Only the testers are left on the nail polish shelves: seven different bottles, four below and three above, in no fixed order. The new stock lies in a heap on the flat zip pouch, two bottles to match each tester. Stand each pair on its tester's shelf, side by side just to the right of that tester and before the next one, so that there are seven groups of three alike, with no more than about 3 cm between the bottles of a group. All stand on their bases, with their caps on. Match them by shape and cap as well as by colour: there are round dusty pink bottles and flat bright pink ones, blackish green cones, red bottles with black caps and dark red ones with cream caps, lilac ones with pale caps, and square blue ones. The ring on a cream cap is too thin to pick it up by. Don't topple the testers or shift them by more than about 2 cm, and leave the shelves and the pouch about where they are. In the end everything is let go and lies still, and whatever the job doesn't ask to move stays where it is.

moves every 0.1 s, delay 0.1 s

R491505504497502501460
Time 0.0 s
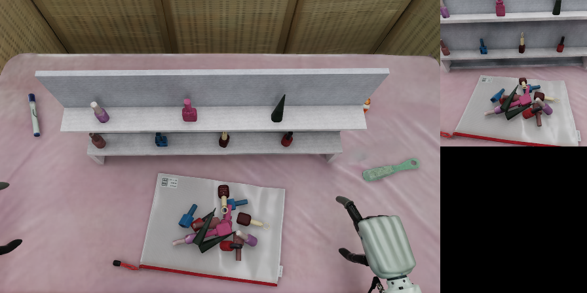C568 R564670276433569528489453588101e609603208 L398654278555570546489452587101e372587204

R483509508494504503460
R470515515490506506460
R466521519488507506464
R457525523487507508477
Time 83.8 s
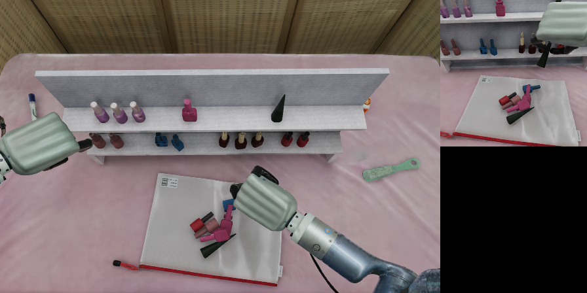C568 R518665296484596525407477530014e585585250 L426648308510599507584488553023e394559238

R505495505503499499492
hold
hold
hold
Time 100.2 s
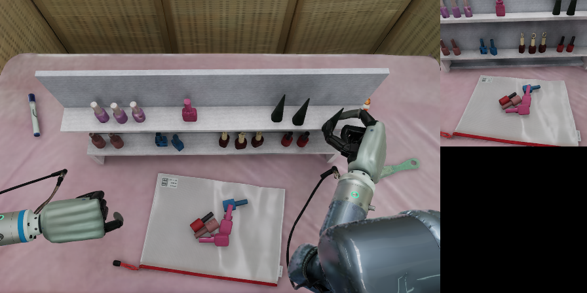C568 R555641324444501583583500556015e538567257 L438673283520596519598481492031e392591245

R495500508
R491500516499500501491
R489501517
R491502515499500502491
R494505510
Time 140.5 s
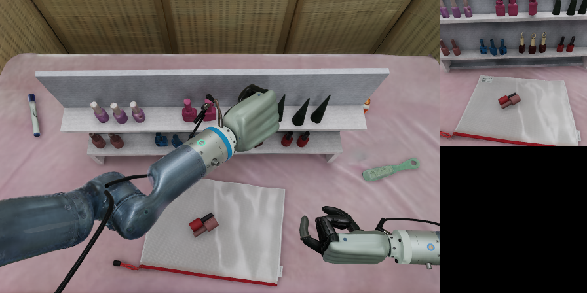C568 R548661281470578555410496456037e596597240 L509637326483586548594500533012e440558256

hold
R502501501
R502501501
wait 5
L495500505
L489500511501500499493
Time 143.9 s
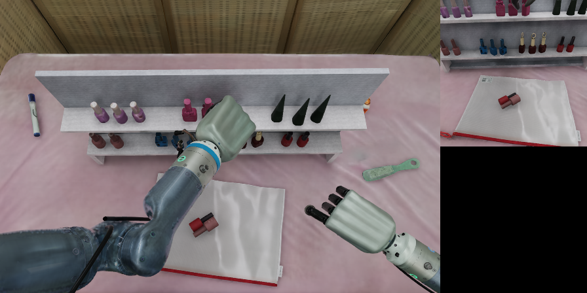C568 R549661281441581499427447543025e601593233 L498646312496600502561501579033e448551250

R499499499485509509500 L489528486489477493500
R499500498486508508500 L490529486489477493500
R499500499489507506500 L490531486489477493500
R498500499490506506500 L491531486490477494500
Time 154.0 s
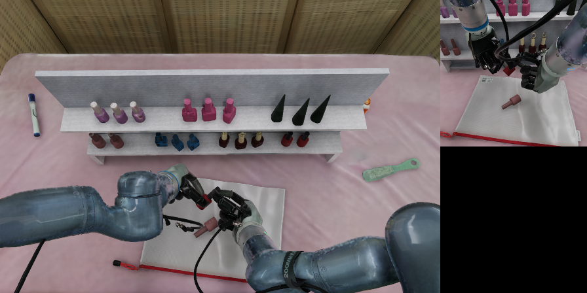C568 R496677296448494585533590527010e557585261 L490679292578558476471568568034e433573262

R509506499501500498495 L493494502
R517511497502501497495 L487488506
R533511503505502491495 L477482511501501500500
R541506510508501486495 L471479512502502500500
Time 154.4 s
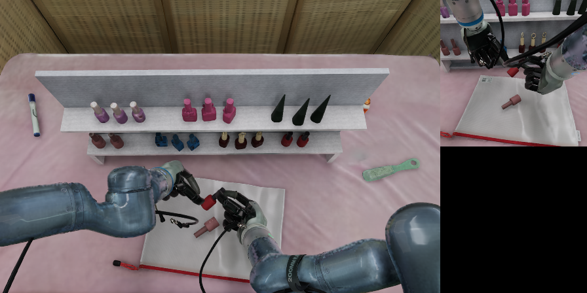C568 R500679296448493585536588529010e558587261 L486676294577558475472567568034e430571261

R548498517511502481496 L461487509508508500500
R549493519512502479496 L456495503513515500500
R549489520512503479496 L455505492514520501500
R549489518512504479496 L459508488515521501500
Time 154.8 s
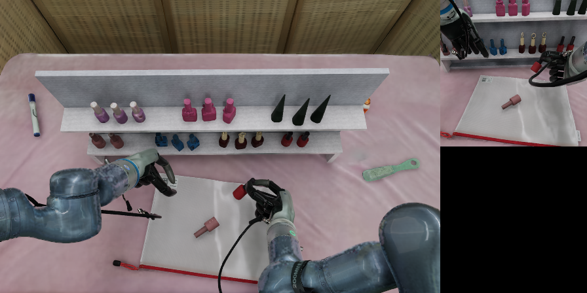C568 R521677304449494586561568541010e557588261 L469671297572563471485554583034e413567255

R550489517513504479496 L464509483514522501500
R551489517513505479496 L466506483514521501500
R553491517513506480496 L468502483515521500500
R554492516513506480496 L468501482515521499500
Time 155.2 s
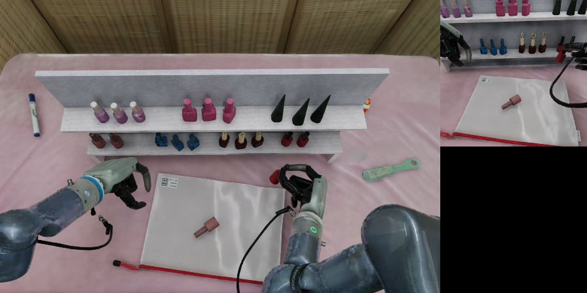C568 R541672311452493588579540546010e556592261 L454674291561571464513535593034e393573242

R555497516512506481496 L467499482514520499500
R555500517512507482496 L466497483513520499500
R534501510507505489496 L470496488510515500500
R512499504503502496496 L475497491507511500500
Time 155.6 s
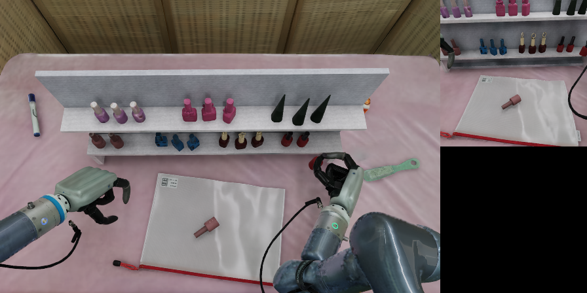C568 R559672316457490590588516544010e557600260 L443674285552577462537520591034e378581224

L488497496504506499500
L496499499
hold
hold
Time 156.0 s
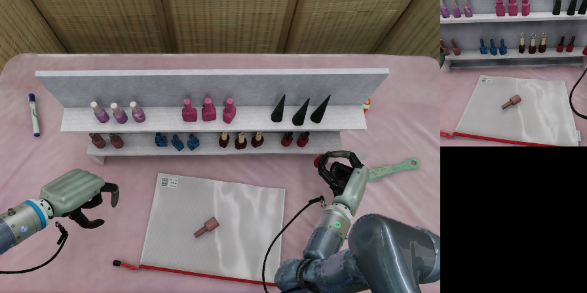C568 R560672316458490590589514543010e557601260 L438673283549578463544515589034e374585215

hold
R508494507503501495496
R516488513505502491496
R520500517505503491496
R520517518504502493496
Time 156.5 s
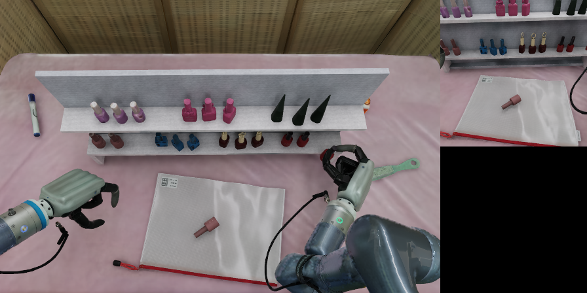C568 R564669320458489590591505542010e556603259 L438673283549578463544515589034e374585215

R507522516502501496496
R497515516
R489507516
R487503514
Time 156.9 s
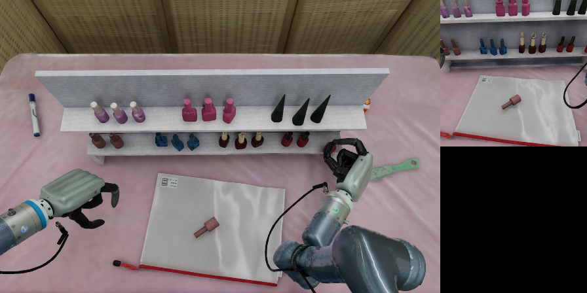C568 R566676326459489591591498541010e554611257 L438673283549578463544515589034e374585215

R487502512
R489504510
R493505506
R496506504
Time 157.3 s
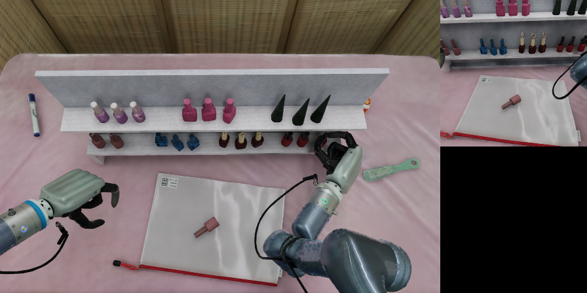C568 R562677331459489591591498541010e551613257 L438673283549578463544515589034e374585215

R498504501
R499502500
hold
hold
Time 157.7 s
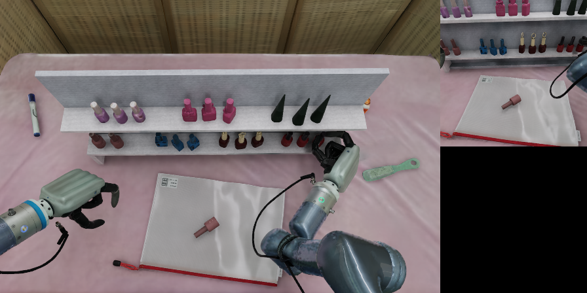C568 R561678332459489591591498541010e550614256 L438673283549578463544515589034e375584216

R500501500500500500524 L509505500496497502483
R500501500500500500524 L519510500492495504483
R500501499500500500514 L529516501489491507492
R500500500500500500505 L532520503486486509500
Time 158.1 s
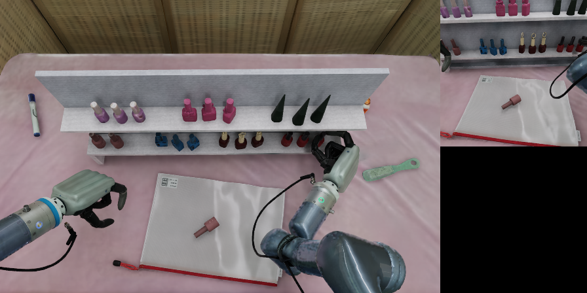C568 R561678332459488591591498541020e550614256 L444675283550577460538523590024e380580227

R502494493 L535521501486484510500
R504488486 L535522501487482511500
R506484478500495496500 L536520497488480511500
R506485473500491493500 L535518498489479512500e584496537
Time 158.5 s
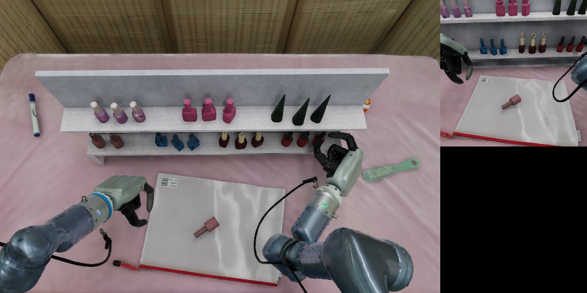C568 R562674327456488589590497544021e553612257 L461685283552574457506546588024e409574254

R506493474499485487500 L536516496491479512500e583501525
R502499478499479483500 L536514495493479511500
R501502481499477481500 L535513493495478511500
R501502482500478481500 L536512494496478510500
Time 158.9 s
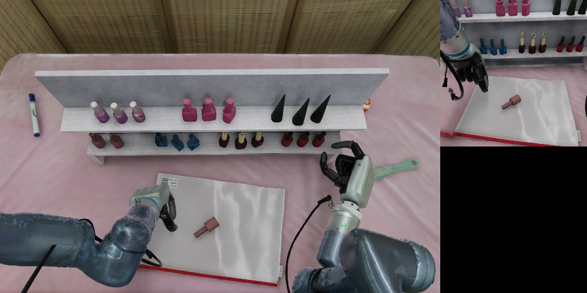C568 R562673318433501574573480566021e559612256 L475691281552578465471555579024e438577262

R500501483500478482500 L531510496498483508500
R500502483500478482500 L525508498499487506500
R500500484500478482500 L513504500500493504500
R501499484500478482500 L505501501500497501500
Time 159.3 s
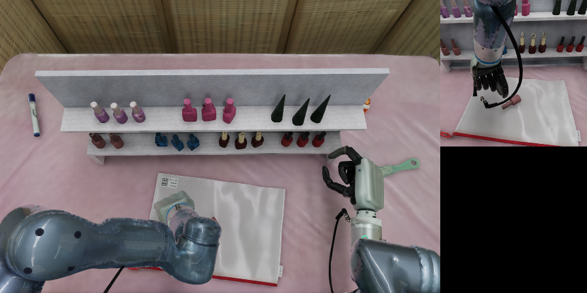C568 R561674311417517553546468583021e563614254 L485695279551581471454554571024e454583261

R501499487501482485500 L499499502
R502499489501485487500
R501499494500492493500
R502498499500498498500
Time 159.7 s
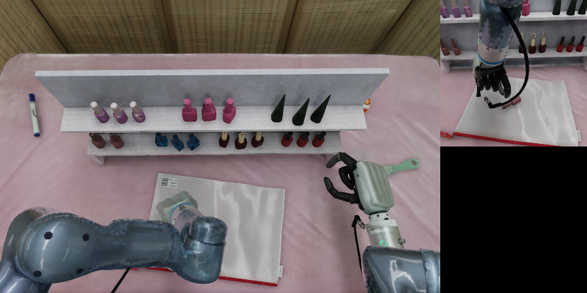C568 R561674306412535532517461591021e566615253 L486695279551582472453553570024e456584260

hold
hold
hold
R489501497500497497518 L490497503502502500513
R477503495499495494518 L480495505503504500513
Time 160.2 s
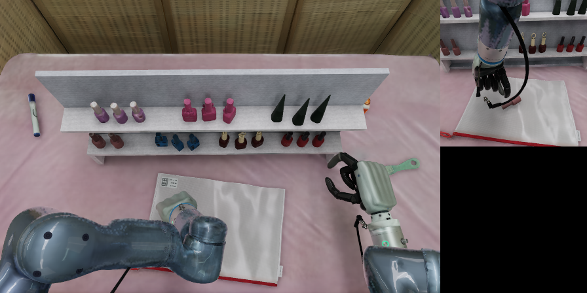C568 R560674306412536531516461591028e564613254 L485694279551581473453553571024e454583261

R460504490496491491511 L467497512507510501506
R452505486495489488500 L462499516511514501500
R445508484494486485500 L459502516514518504500
R443511484494485483500 L461505515515520506500
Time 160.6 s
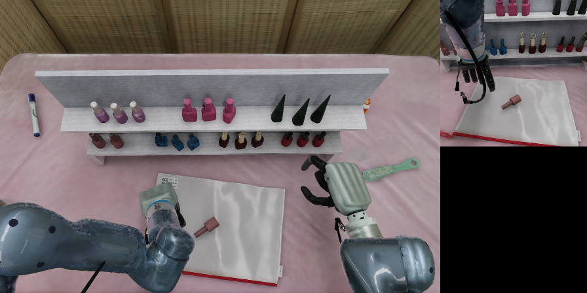C568 R545675302416551518498464593035e555610257 L473693285547585477463543583026e447580262

R442513487493485482500 L464505513515520507500
R443515489493485481500 L466503511516520508500e484520503
R443515492493485481500 L470501506517519508500e487526502
R443515494493486481500 L472499504517518508500
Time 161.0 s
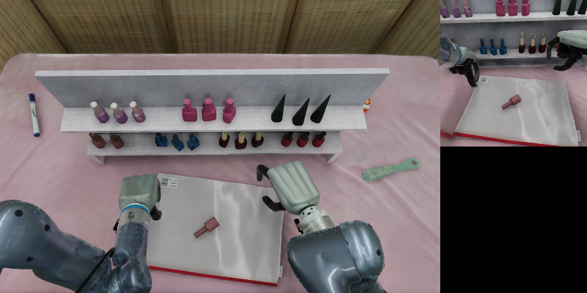C568 R522681298432573495469477592035e535600259 L460694292535593487486518597026e442585263

R445513497494487482500 L474496501517518510500
R447511499494488484500 L476493499518518510500
R458508500495491487500 L480489494518517510500
R467505500497493490500 L480486492518516510500
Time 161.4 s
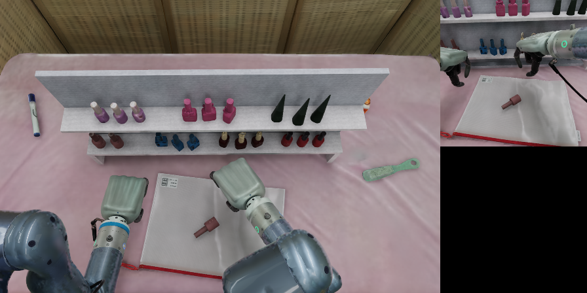C568 R498686297457587477447497585035e516587253 L449690292520598508513489599026e441600262

R484503499499496495500 L484481488518516510500
R494500500 L484477486519515511500
L486473483519513511500
L487470482518512510500e387518471
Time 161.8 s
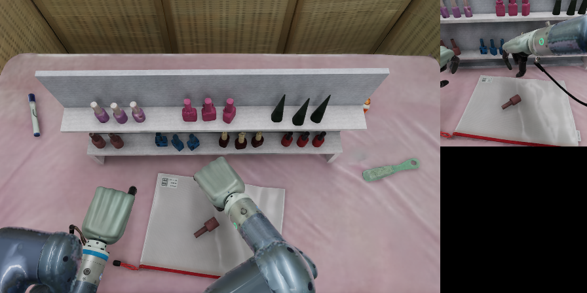C568 R494687297462589475445500583035e512584250 L444683288510596526534472590027e437612257

L484466488516506504500e406508471
L479467492514503504500e436504473
L488485495506500501500
L498498498
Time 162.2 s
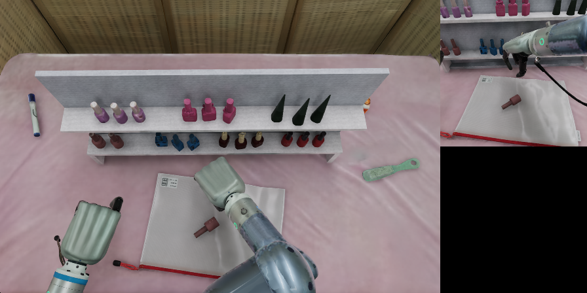C568 R495687297462589475445500583035e512584250 L438673283504590543545460580027e409616249

hold
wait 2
R500508491
R499516481499500501500
R499523470497499502500
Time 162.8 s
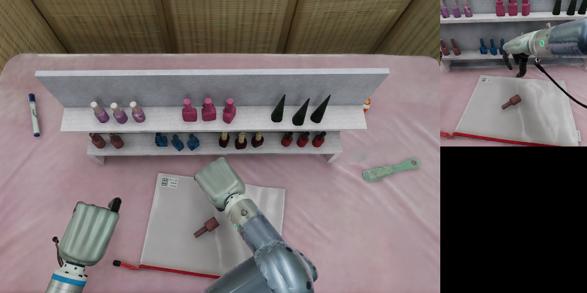C568 R495688295461589475444499583035e512586250 L438673283504590543545459580027e408616249

R500523468498499502500
R500521472
R499519476498500502500
R499517486
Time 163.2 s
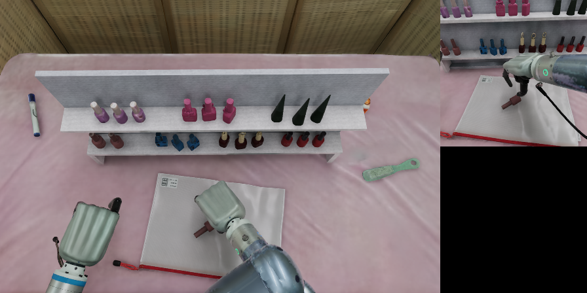C568 R494697284460588473444499583035e512595250 L438673283504590543545459580027e408616249

R500518493
R499515498
R499513498e512509506
R499509499e513505507
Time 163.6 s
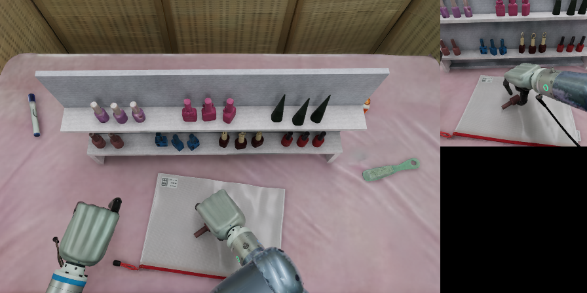C568 R495704282460588473443499582035e514602250 L438673283504590543545459580027e408616249

R499507499
R499503500
R499502498
R500502498499500500460e508499505
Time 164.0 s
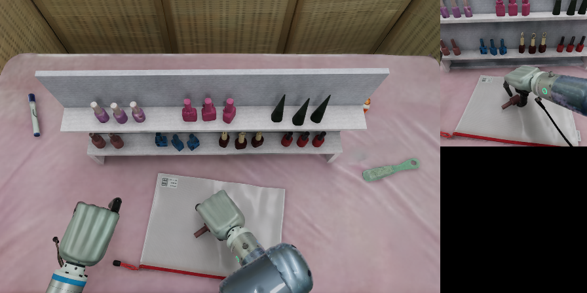C568 R494705282459587473444499583035e517603252 L438673283504590543545459580027e408616249

R500502498499500500460e509499506
R500500499499500500481
R499500499499500500481
R500501499500500500481
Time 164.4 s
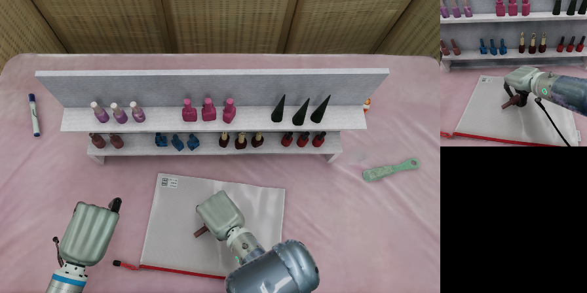C568 R494705282459587472443500582025e519603253 L438673283504590543545459580027e408616249

hold
hold
hold
hold
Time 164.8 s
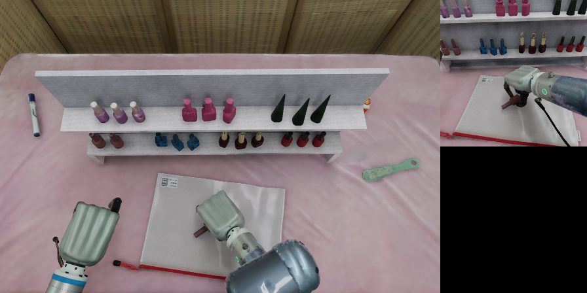C568 R494706282459587472443499582025e519602253 L438673283504590543545459580027e408617249

R500491500 L504497500505505503500
R500482500 L508494500510510506500
R496470503498502507490 L510489499514515508500
R492464504496505514490 L510485499517517510500e491503492
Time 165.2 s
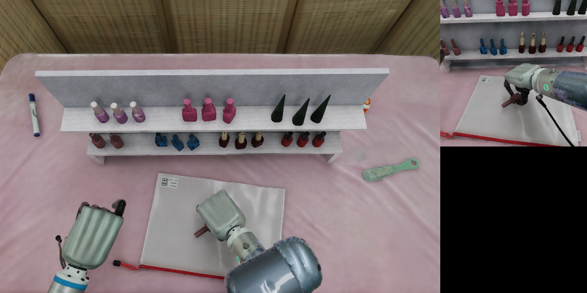C568 R494701281458586471444500583025e520599254 L441671283504586552555455571027e408618248

R488465509494507519490e529483514 L509480498519517511500e489501493
R483469510492508523490e533490514 L509478498520517511500
R480472513492509525490 L509474498521517510500
R479473514493509524490 L509471497521516510500e490490499
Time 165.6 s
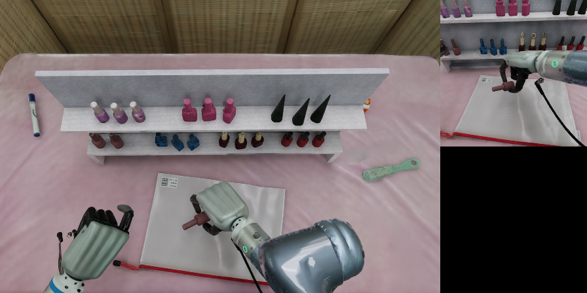C568 R487687284429563468455494589025e530593259 L446661282509566574578449536027e405617246

R478472514493509524490 L510470497521515511500
R478472515493509525490 L511471498522515511500
R478472514493509525490 L518476498523515509500e495491502
R479472513493509524490 L522481499523514509500e494494499
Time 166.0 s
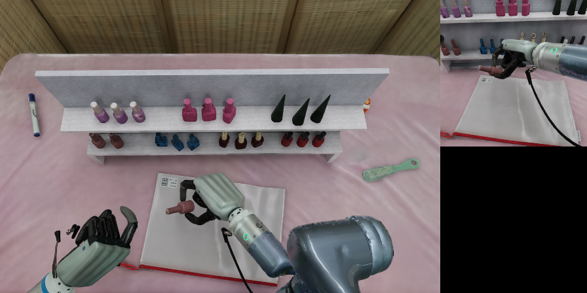C568 R478676289408530474470492595025e538596261 L452649281519542589589455502027e404616247

R478472512493508524490 L527502505519509507500
R479471511493508524490e515515499 L532519509516505503500
R482474510495507519490e512512499 L526521512510502501500
R484477509495506515490 L514513515505500499500e503519487
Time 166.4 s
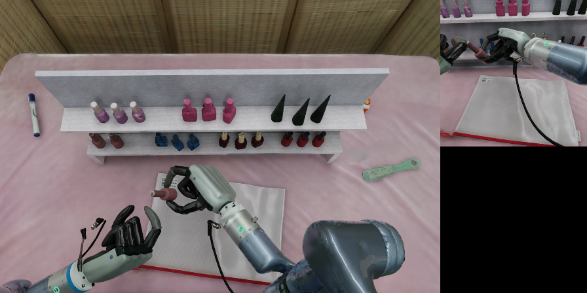C568 R471667293402501482482494598025e543599261 L462653283525524594591462485027e406620245

R491487505498503508490 L504505511e496508491
R497495502500501503490 L500501505
hold
hold
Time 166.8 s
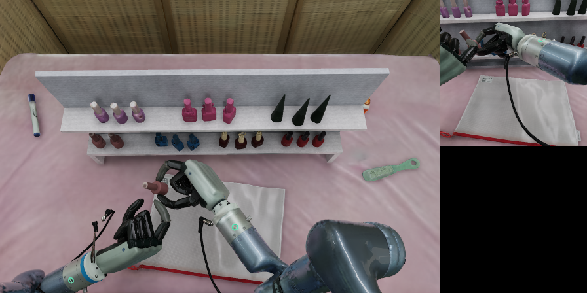C568 R468663295402490486486496599025e544601260 L464655286525521595591462484027e407624243

hold
hold
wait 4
L502499507504498503500
L503499514508496506500
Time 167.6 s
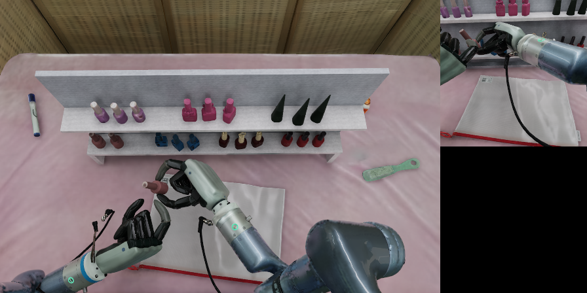C568 R468662295402490486486495599025e544601260 L464655287524520595591462485027e407624243

L504499515509496506500
L504499513507496505500
L503499509505497503500e498501498
L502500506504498502500e496501497
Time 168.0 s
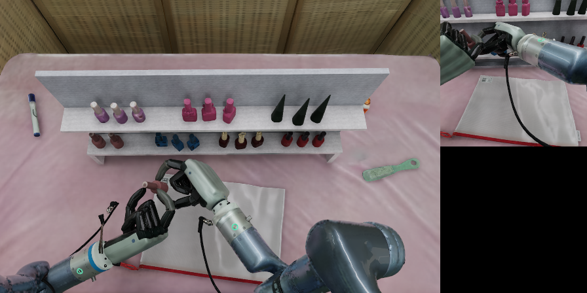C568 R468662295402490486486495599025e544601260 L465654292518511598595471486027e408624244

L500500503
hold
L500501499500501501470
L500501499499501501470
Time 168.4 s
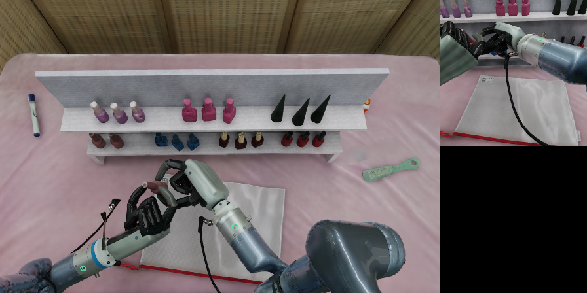C568 R468662295402490486486495599025e544601260 L465654293516508598595472487020e408625243

L501501499500500500491
hold
hold
hold
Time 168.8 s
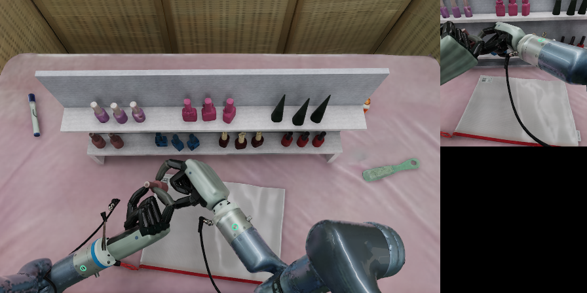C568 R468662295402490486486495599025e544601260 L465654293515508598595473487010e408625243

hold
R500500500500500500524
R500500500500500500524
R500500500500500500518
R501500500500500500505 L499499501
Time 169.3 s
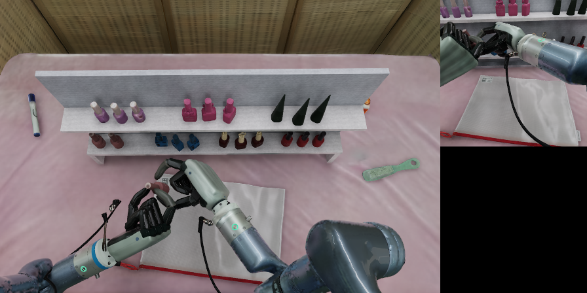C568 R468662295402490486486495599035e544601260 L466654293517508598595472486010e407624243

R510497501 L491501503497498503496
R519494503 L484504505494496506496
R533494506 L479509520490492510496
R540495507501500498500 L479514532488490512496
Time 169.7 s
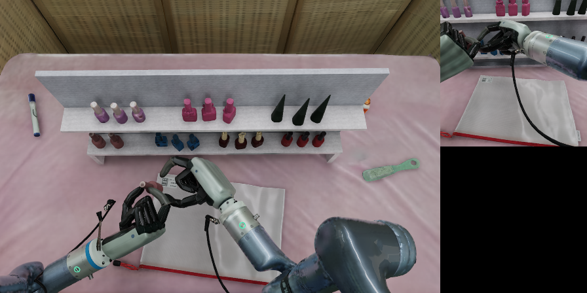C568 R473660295402489485486495599035e548599261 L462656295512516598597477492010e405620244

R551505511503498495500 L477523538488487512496
R557512513505496492500 L476533538488485510496
R562519513507494487500 L478535537490483508496e500500500
R561518511509492485500e534496493 L479532537492482508496e503505500
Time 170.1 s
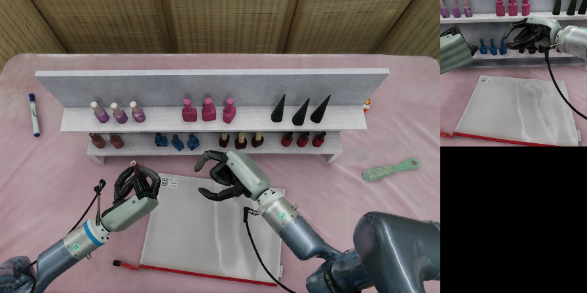C568 R495663299402499479479490597035e560595260 L451669311486534593598495517010e403614247

R559513505512490483500e531492493 L484523534495487504496
R558507501513490481500 L489513533498492501496
R553499495513488481500 L492504529501497501496
R551494492513488481500 L493500525
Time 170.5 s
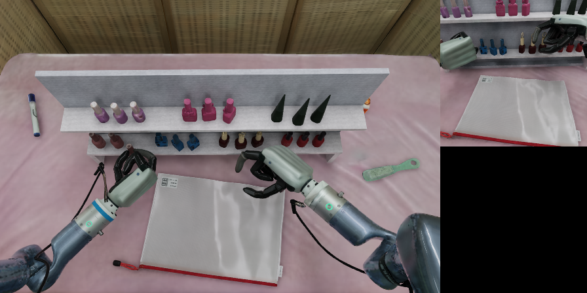C568 R517666299410528465460481590035e570590258 L446677324473539588596500529010e406616248

R550491490514489480500 L494500521
R549490490513489481500 L496501517
R547491491512490482500 L498503510
R547493493512490482500 L499504506
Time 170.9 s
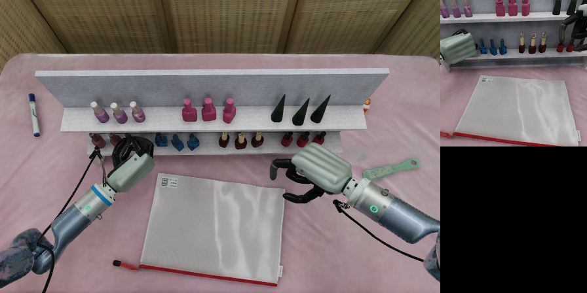C568 R534662295426554460442479579035e574582255 L444677330473538588596500529010e408619248

R539496495509492487500 L500504502
R532498498507495490500e513494492 L499502501
R517500499503497494500e508496495
R506500501
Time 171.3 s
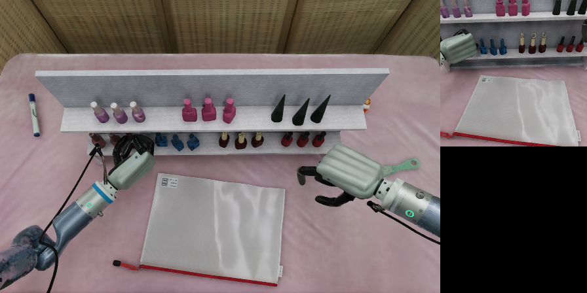C568 R548661293441570460431481570035e578578253 L445678331473537589596500529010e409621247

hold
hold
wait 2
L499501499499500500527
L499501499500500500527
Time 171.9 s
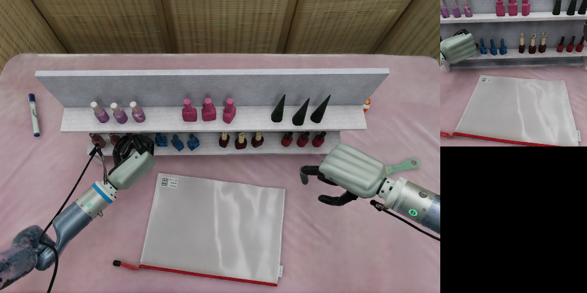C568 R548661294442571460430482569035e579578253 L444678331473537589596500529010e409621247

L500501500500500500516
L501497501501500499506
L503491495501500499505
L504486489501500500505
